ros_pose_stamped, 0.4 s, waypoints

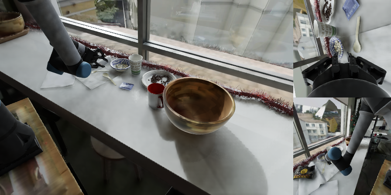R 545 271 86, 73 -9 -68, -67 8 -73, 31. Camera 137 -539 587, 52 53 -67, 73 -68 2
pose: {position: {x: 0.5454, y: 0.2711, z: 0.0863}, orientation: {x: -0.607, y: 0.687, z: -0.300, w: 0.266}}
gripper: {position: 0.0309}

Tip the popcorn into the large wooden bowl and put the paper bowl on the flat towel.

pose: {position: {x: 0.5984, y: 0.2695, z: 0.0326}, orientation: {x: -0.607, y: 0.687, z: -0.299, w: 0.265}}
gripper: {position: 0.0310}
